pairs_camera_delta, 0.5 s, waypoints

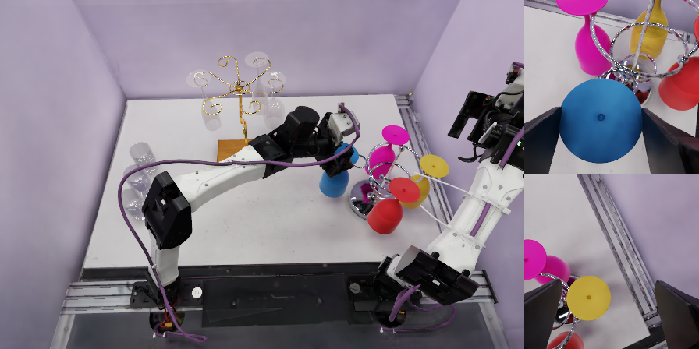R 493 -99 725, 35 -39 85, 92 33 -23, 90. L 215 -57 837, 91 -7 41, 29 81 -51, 75. Camera 954, -2 -53 -84

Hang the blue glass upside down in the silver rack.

R: position x=+0 y=+0 z=+0 rotation rx=+0.0 ry=+0.1 rz=+0.1 grip=+1 | L: position x=+8 y=+0 z=+0 rotation rx=+0.2 ry=+0.1 rz=-0.7 grip=-41
